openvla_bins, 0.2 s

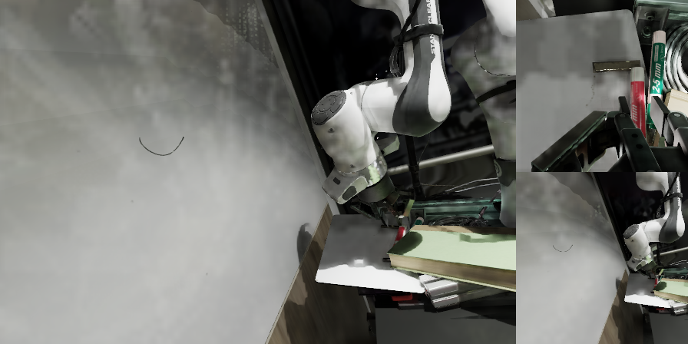R 318 114 612, 57 66 48, 75 -19 -64, 27. Camera 419, -39 -90 -18

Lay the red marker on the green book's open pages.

134 135 133 128 128 128 77
